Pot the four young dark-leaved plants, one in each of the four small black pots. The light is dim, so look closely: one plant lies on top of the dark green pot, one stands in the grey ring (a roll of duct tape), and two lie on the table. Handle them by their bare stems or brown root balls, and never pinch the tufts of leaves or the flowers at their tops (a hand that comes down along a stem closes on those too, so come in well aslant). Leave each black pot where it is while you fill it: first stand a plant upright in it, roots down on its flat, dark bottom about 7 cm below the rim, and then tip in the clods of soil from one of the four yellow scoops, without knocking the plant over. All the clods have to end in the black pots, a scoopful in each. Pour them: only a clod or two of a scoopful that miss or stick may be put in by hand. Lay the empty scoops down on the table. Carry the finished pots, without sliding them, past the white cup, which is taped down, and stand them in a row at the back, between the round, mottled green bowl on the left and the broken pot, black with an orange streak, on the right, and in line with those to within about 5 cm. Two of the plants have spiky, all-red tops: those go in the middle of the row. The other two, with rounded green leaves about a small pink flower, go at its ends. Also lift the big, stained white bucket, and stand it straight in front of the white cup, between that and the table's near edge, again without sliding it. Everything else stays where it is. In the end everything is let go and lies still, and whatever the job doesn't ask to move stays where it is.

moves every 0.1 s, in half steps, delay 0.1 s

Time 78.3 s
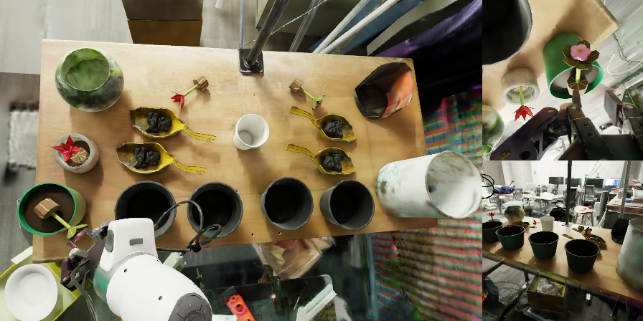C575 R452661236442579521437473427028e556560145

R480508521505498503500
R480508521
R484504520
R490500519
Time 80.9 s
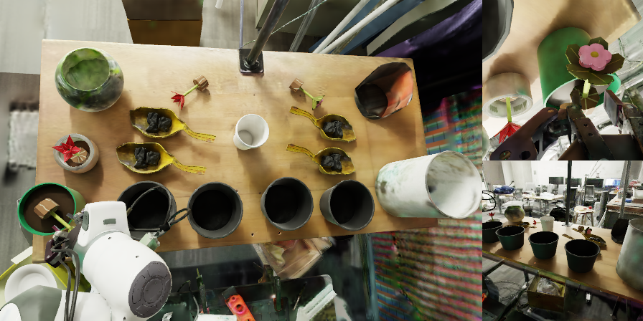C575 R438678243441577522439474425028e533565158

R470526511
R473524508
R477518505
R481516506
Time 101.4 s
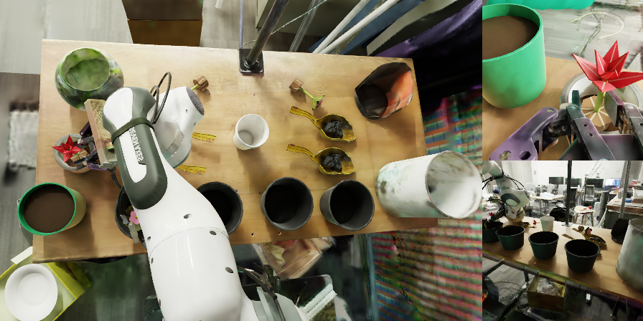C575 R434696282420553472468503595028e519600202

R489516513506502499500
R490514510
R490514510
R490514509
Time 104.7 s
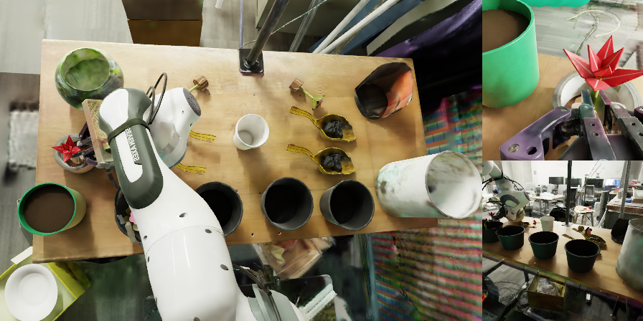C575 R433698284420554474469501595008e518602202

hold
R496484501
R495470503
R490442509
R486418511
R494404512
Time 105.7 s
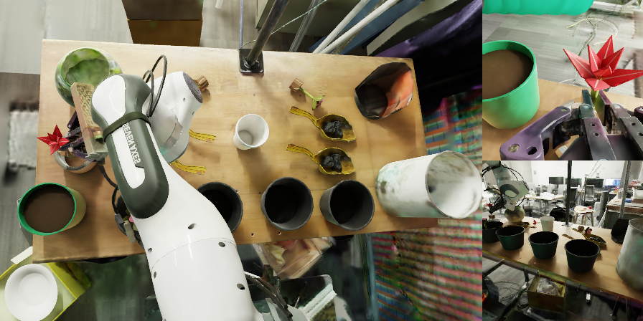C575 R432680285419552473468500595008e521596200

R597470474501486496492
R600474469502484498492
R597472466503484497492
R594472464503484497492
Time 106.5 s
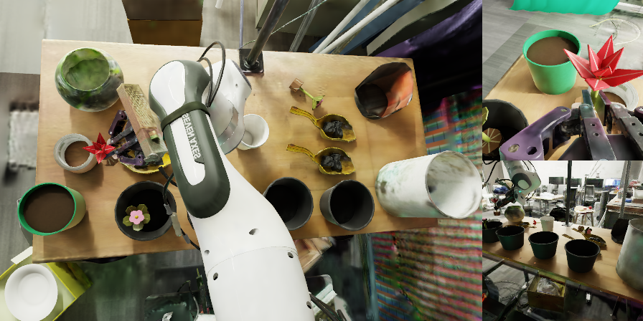C575 R459671279424552462456502590008e532587197

R597480466506484499492
R597482468506484499492
R597484466506484499492
R595486468506482499492
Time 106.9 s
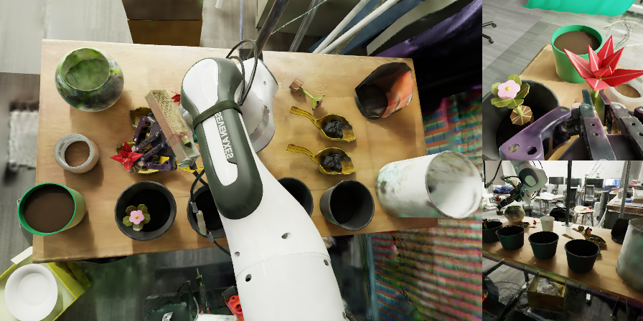C575 R473667275427552456450502587008e537584196

R595488468506482499492
R595490468506482499492
R596492470505482497492
R598492470505482497492
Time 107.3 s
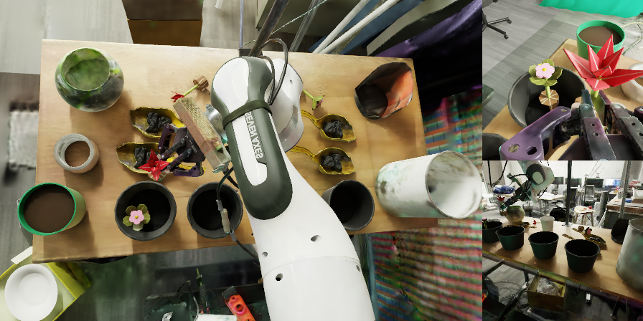C575 R487665270430552451444502582008e541582195

R596492472506484499492
R596494472506484499492
R596494472506484499492
R598496471506482499492
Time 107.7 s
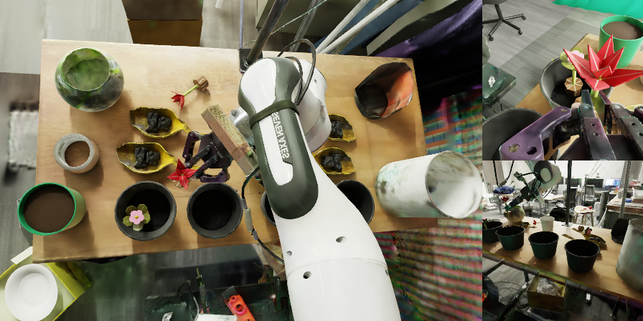C575 R501664266434552446438502578008e545581195

R596496472506482499492
R569498480504486499492
R562498484504488499492
R558500485505488497492
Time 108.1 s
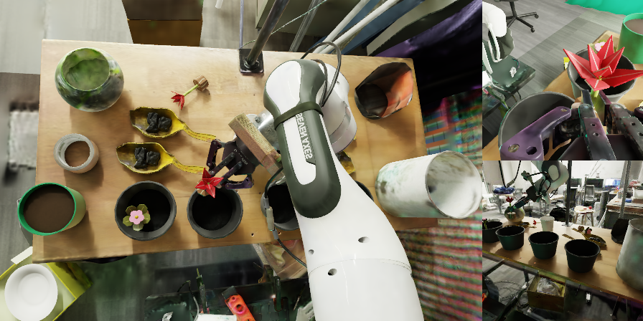C575 R513663262437552442433501574008e548580195

R558500487505486497492
R545498492505488497492
R542498495505490497492
R538498495505490497492
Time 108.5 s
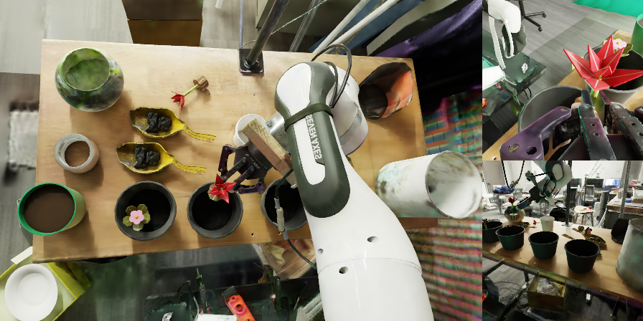C575 R520664260439552440430501572008e550580195

R536498498505490497492
R534498498505492497492
R533498501505492497492
R533498501505492497492
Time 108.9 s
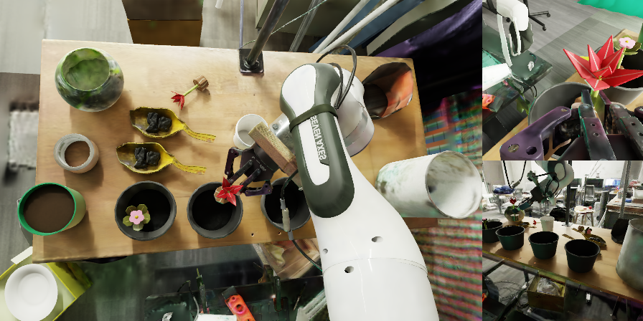C575 R524664258440552439429501570008e551580195

R531496501505492497492
R531496503505492497492
R526496504505492497492
R520496506505494497492
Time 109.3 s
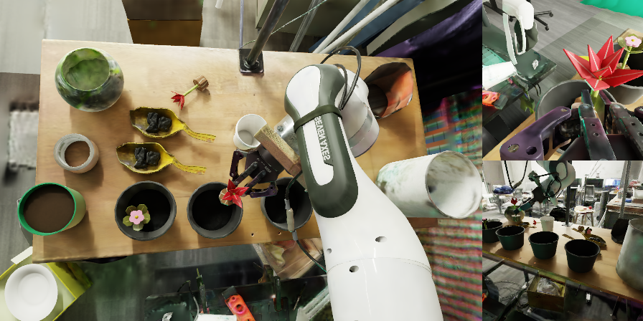C575 R526664258441552438428501569008e551580195

R516498507505494497492
R514498507505494497492
R514498507505494497492
R514498507505494497492
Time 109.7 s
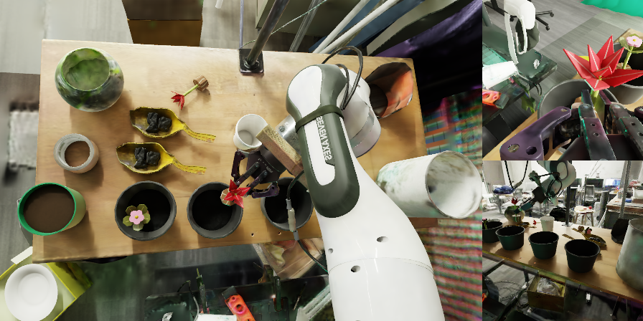C575 R527664257441552438428501569008e552580195

R510498508505496497492
R508498506
R503500503
hold
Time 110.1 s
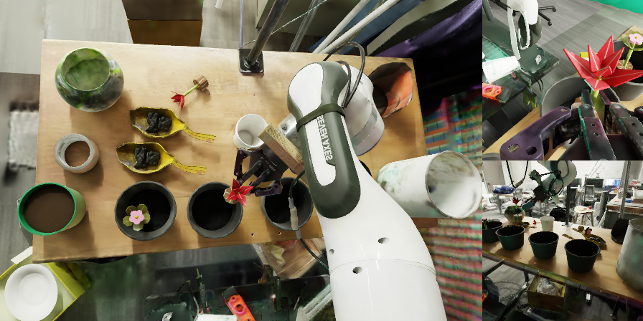C575 R529663258443554438426500568008e552580195

hold
R498504498
hold
hold
hold
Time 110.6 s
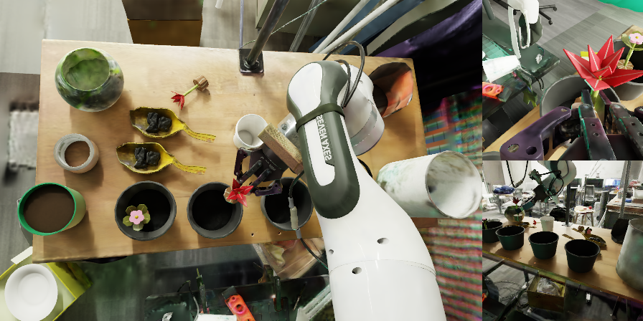C575 R529663258444554438426500567008e551580195

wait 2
R494514493
R489524486
R478542476
R471556472
R465566465
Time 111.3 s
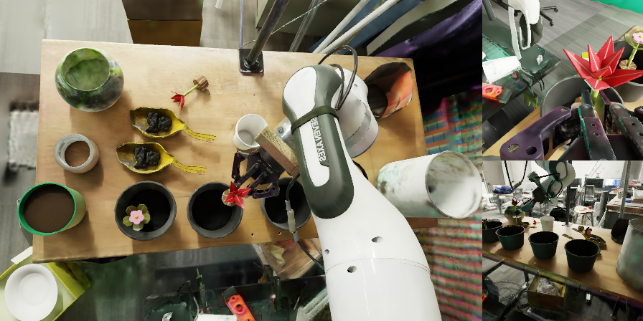C575 R527666256444553437426501567008e551580195

R460568460
R460568458
R457564456
R466542469
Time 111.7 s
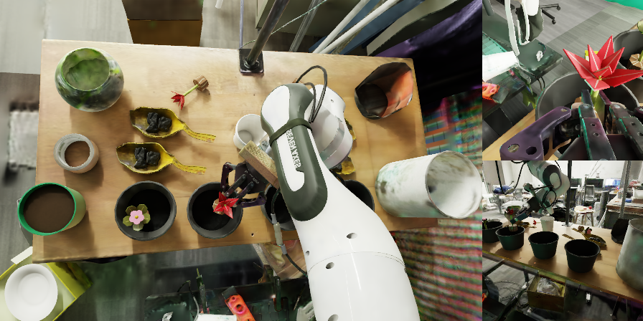C575 R523677251445554436425502566008e548580195

R467534473503504503492
R468528478505506503492
R472524484505506503492
R472524486505506503492
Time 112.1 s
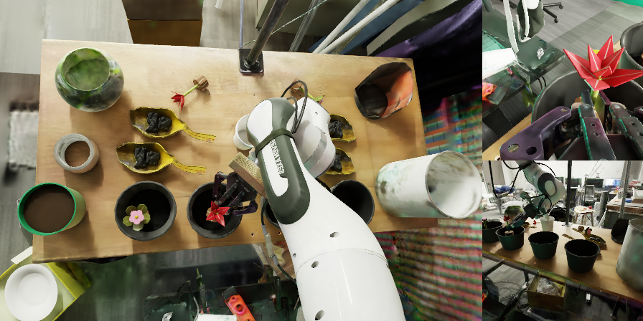C575 R520684247446554435424503565008e547580194

R475522491505506503492
R476520495505508503492
R479518497503508503492
R482516500503506503492
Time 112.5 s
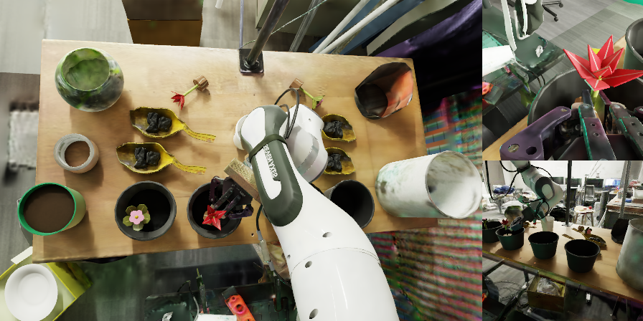C575 R519688245446554435424503565008e546580194

R482518502503506503492
R482520504503506503492
R483522506503506503492
R485520506503506503492
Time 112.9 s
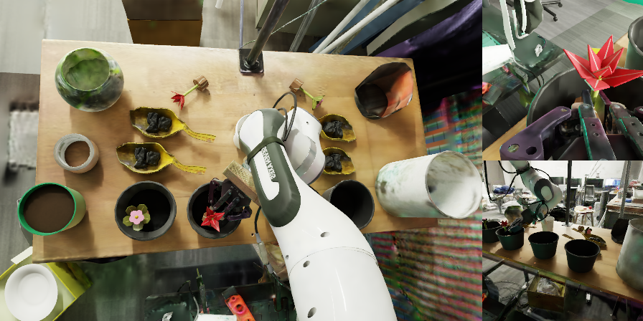C575 R518690244446554435424503565008e546580194

R485514507503506503492
R485510507503506503492
R486506509503506503492
R486506509503506503492
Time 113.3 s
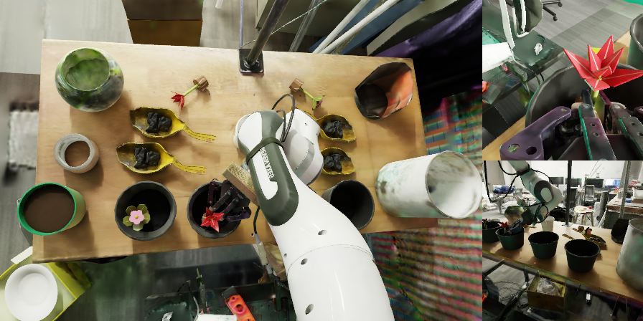C575 R518691244446554435424502565008e546581195

R486506509503506503492
R489504507
R493502504
hold
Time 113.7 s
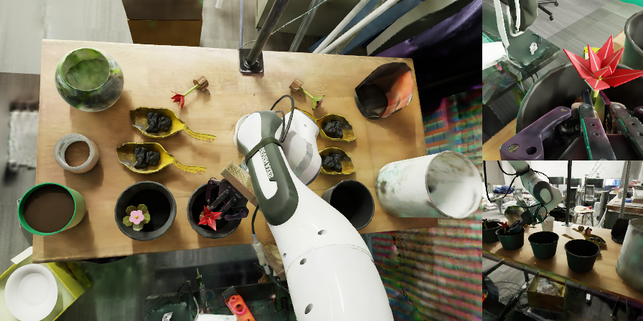C575 R517692244444554437425501567008e546581195

hold
hold
hold
hold
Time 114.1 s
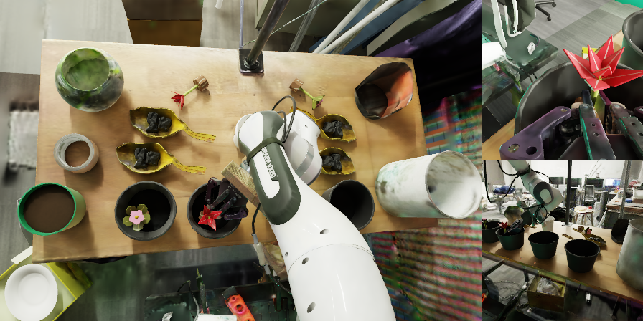C575 R516692245443554438426500567008e546581195

hold
R500498498500500500514
R500498500500500500512
R500498500500500500511
R502498500
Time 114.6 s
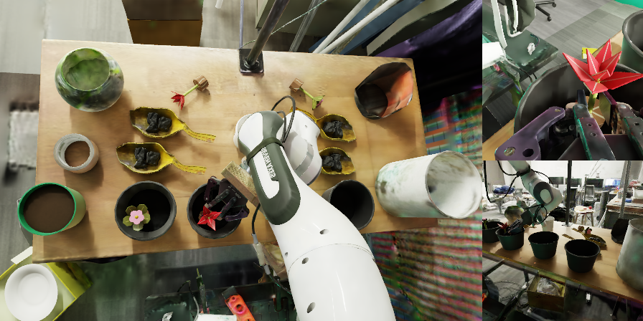C575 R516692245443554438426500567019e546581195

R502498500
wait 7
R508492508
R516484517
R532470534
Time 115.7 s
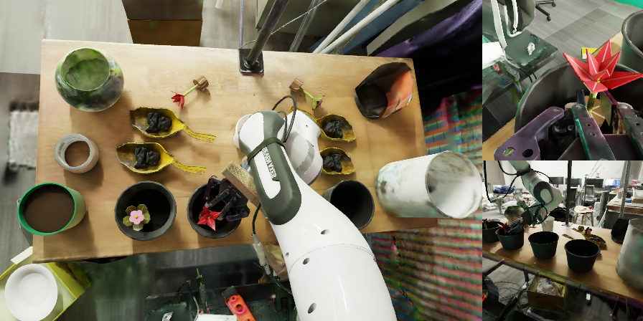C575 R517692245443554438426500568019e547580195

R546456549
R557448559500496498500
R566450563499492496500
R568462564507484496500
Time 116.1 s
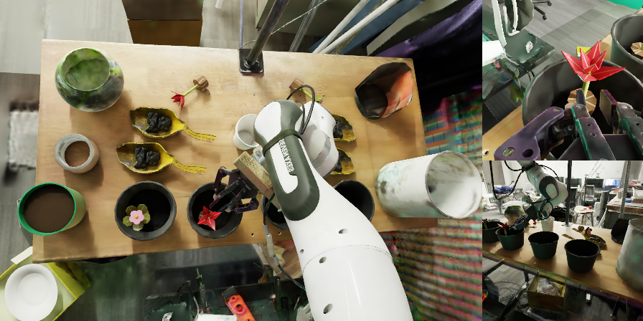C575 R522685251441554440427497569019e549581195

R569474568512476497500
R569486570520466497500
R569492570524460499500
R570494572527456500500
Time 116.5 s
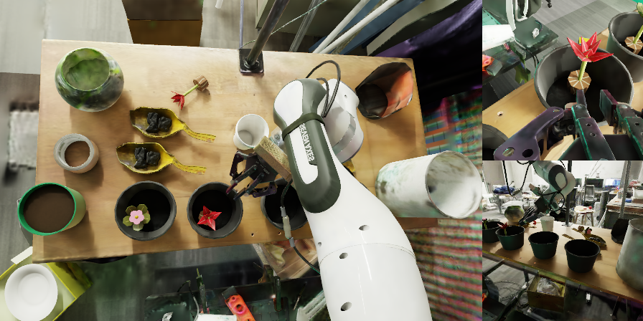C575 R531678261446561442422491562019e552582197

R570492572527456500500
R572492574527456500500
R572492574529456500500
R570492574529456502500
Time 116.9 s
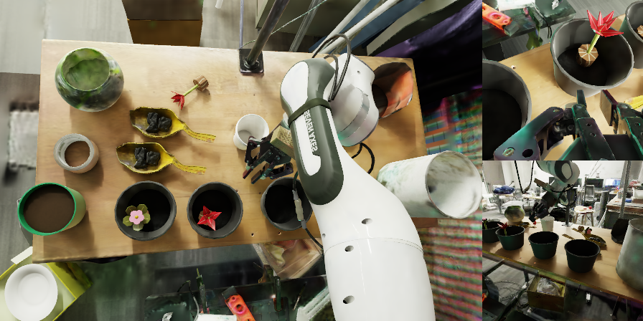C575 R541676271457571444412481544019e553585200

R570492574529456502500
R568494575529456502500
R569498577531456499500
R570502581531456499500
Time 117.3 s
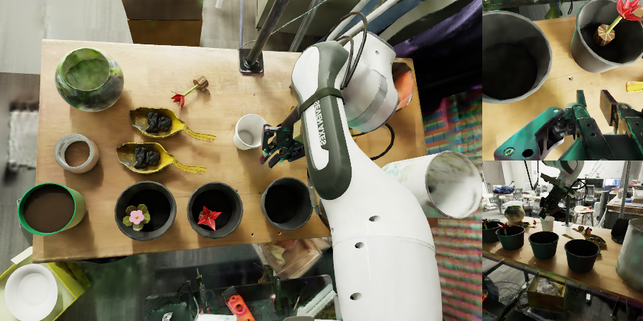C575 R552672280465579450406474523019e555587202

R568504583533456499500
R569506585533456499500
R569508585533456499500
R567508585533456499500
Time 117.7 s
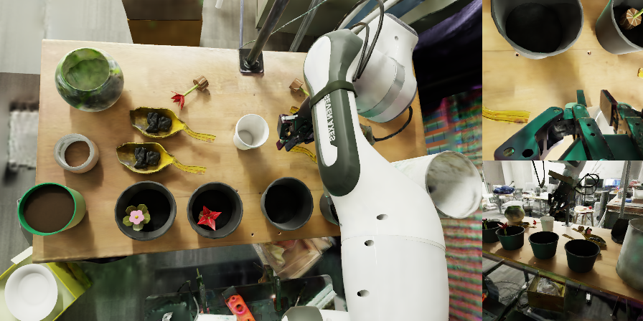C575 R562669290473587459404471500019e557590204

R567510585533456501500
R567512585533456501500
R569514585534458498500
R569516585534456498500
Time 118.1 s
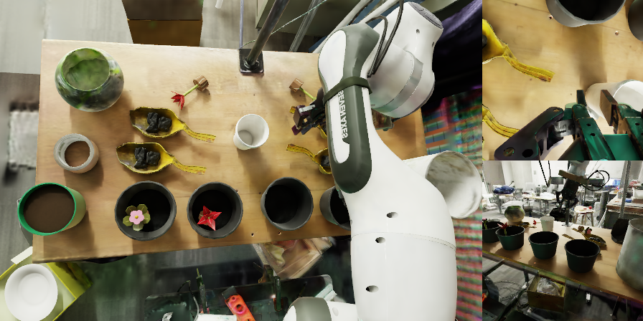C575 R572668301478593471407471477019e560592206

R567516585534456498500
R564516584533456499500
R564518584534456498500
R565518586534456498500
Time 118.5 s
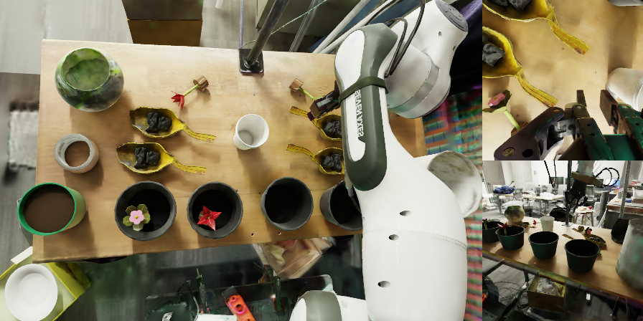C575 R582668312481597485413477456019e564593207

R563520586535456500500
R561520587535456500500
R559520587535456502500
R536520568525466502500
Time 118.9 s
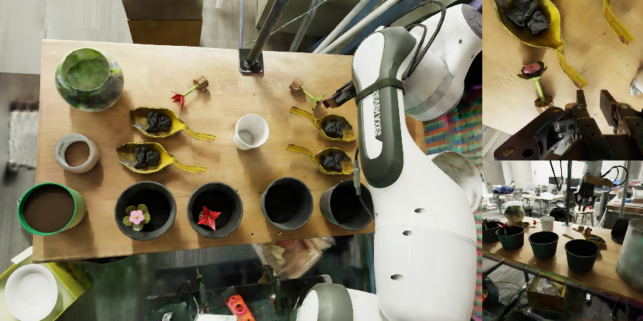C575 R593667322483599500424487436019e568596208

R529526565521470501500
R523530565521472501500
R519534565521472501500
R512532553516478500500
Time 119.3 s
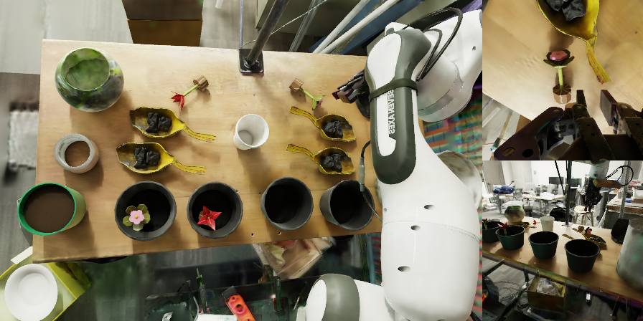C575 R599668329482598509433494426019e573600210

R505538542511484502500
R495540534508488500500
R491542531506488501500
R488542529504490501500
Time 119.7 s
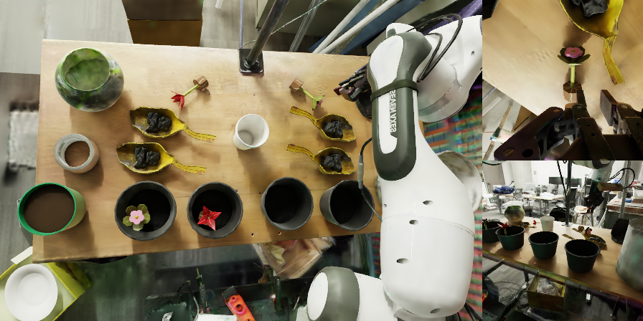C575 R602671333481597513437498423019e575604211

R489540525504490501500
R491540525504490501500
R491538525504490501500
R491536525504492501500
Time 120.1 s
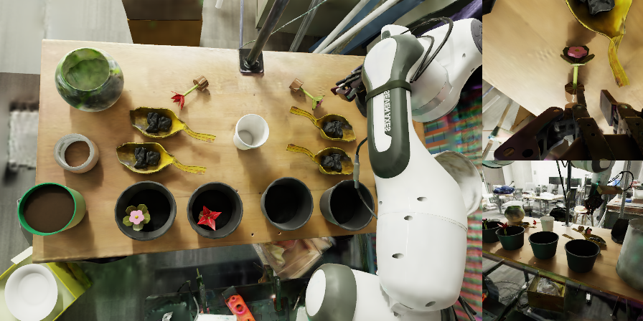C575 R601674334481597513438498421019e575606212

R491532523504492501500
R492526520504492501500
R491522516504492499500
R491520516502494500500
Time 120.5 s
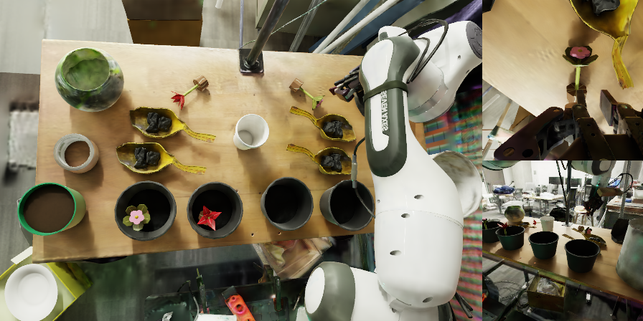C575 R602676335480597514439499421019e575607212

R489520515502494500500
R489520515502494500500
R491518512
R494514512
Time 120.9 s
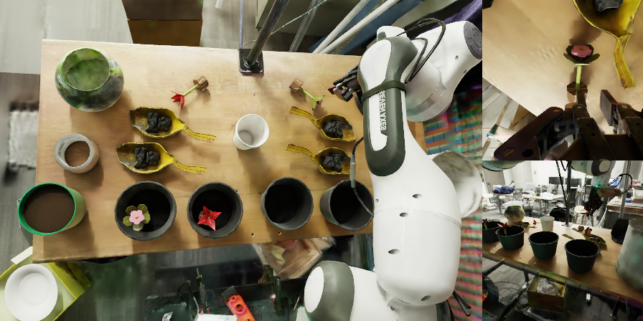C575 R601677336480597514440499420019e575608213

R497508507
R499500504
hold
R500496498
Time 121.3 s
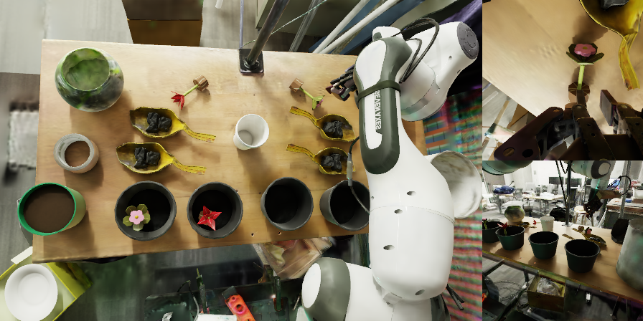C575 R600679337480597514441500419019e575610214

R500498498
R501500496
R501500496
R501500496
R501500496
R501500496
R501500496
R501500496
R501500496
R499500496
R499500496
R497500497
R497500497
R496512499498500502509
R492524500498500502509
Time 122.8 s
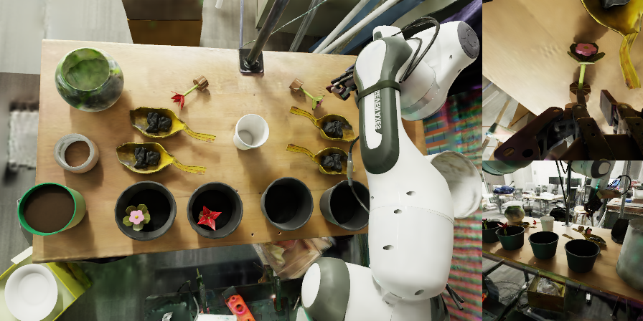C575 R600679337480597515441500419020e575610214

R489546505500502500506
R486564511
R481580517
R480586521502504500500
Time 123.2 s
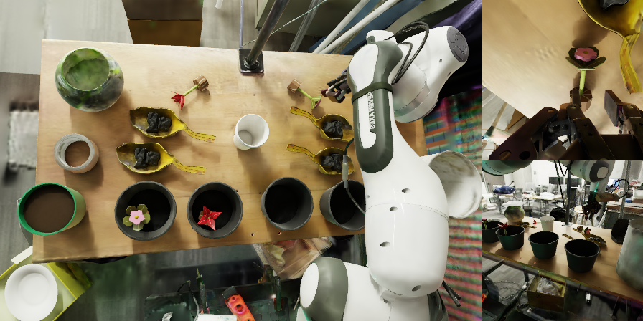C575 R599684337480597514441499420028e574611214

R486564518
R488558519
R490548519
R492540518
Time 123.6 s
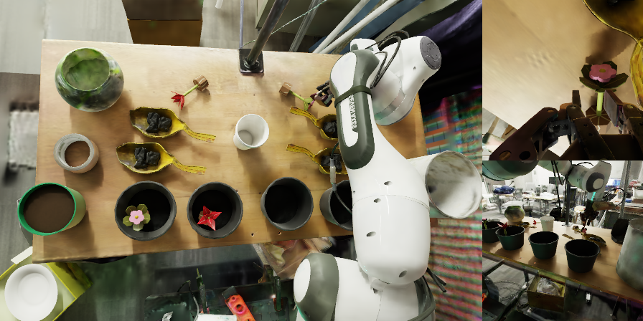C575 R596694338480597513440499420028e573613216

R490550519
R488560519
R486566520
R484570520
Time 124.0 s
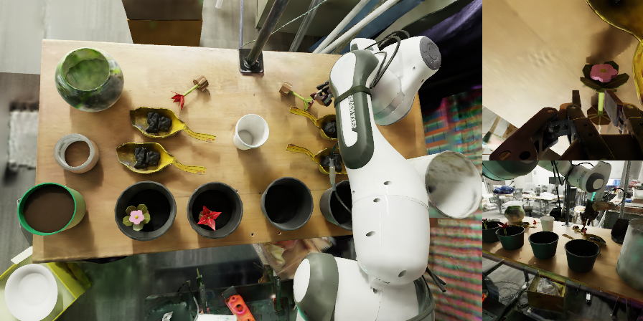C575 R597694339481597514440500420028e573614216

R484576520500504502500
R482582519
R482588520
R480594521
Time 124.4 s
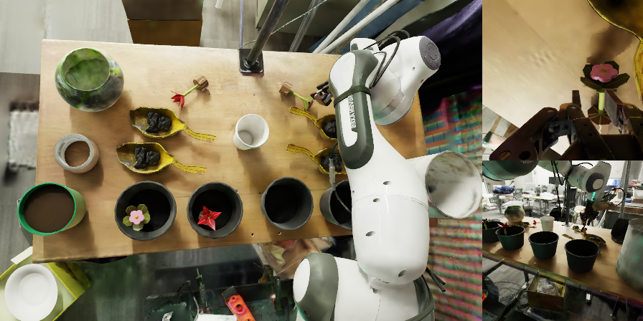C575 R596694339481597514440500420028e573614216

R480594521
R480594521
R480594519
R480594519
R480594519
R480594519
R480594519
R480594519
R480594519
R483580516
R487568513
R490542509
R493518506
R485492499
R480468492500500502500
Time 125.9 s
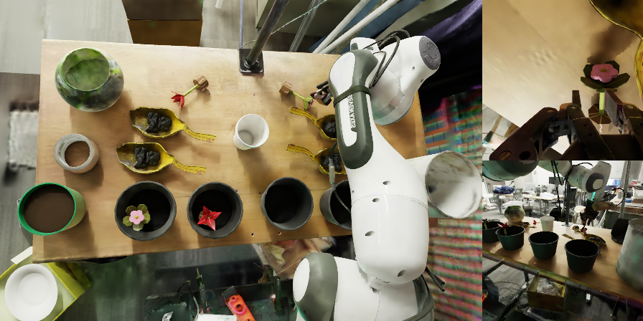C575 R596694339481597515440500420028e573613216

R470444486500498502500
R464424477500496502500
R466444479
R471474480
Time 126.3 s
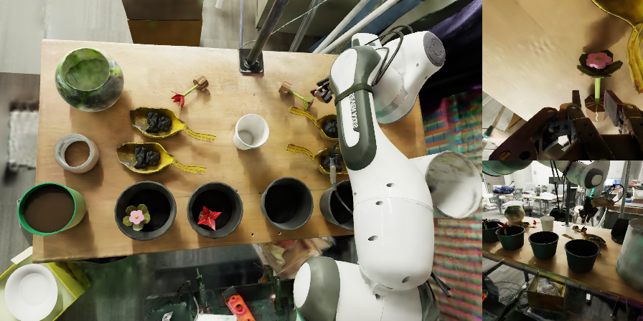C575 R594688339481597516440501420028e572610215

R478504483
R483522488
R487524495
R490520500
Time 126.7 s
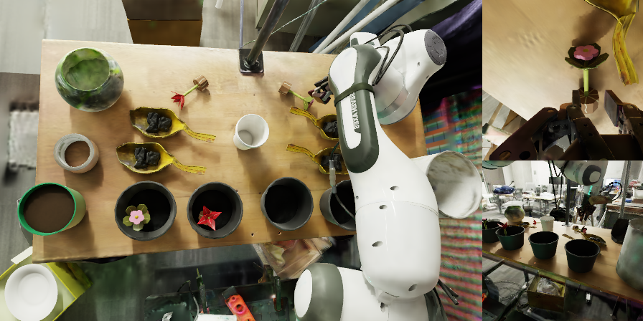C575 R591687337479597514441499419028e570606213

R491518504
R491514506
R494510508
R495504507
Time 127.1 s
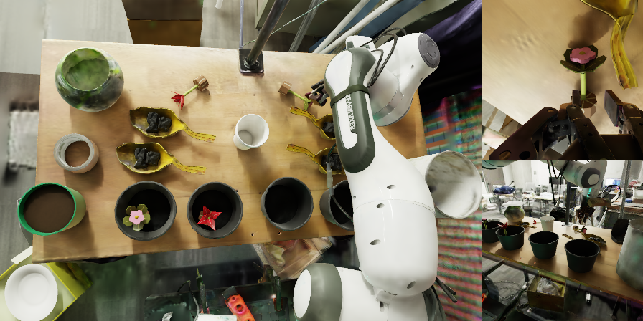C575 R590690336479597513441498419028e570606213

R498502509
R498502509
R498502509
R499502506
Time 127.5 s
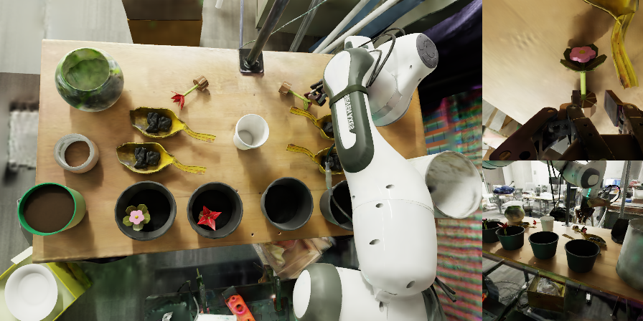C575 R589690337479597514441499419028e570606213

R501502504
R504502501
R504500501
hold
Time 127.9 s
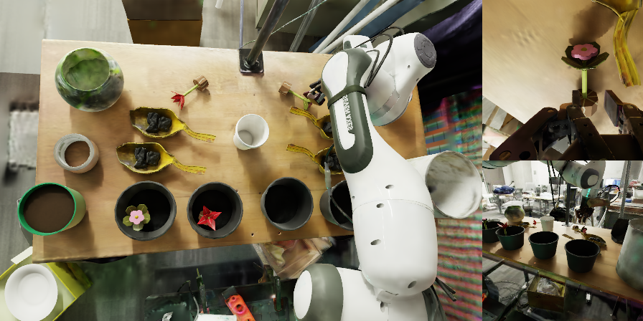C575 R589690337480597514441500419028e570606213

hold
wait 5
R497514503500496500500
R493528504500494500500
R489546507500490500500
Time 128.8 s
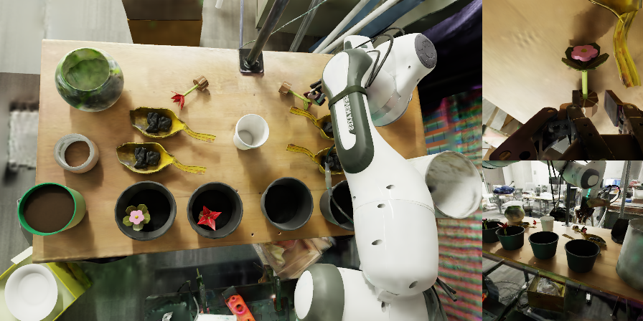C575 R589691337479597514441499419028e571607213

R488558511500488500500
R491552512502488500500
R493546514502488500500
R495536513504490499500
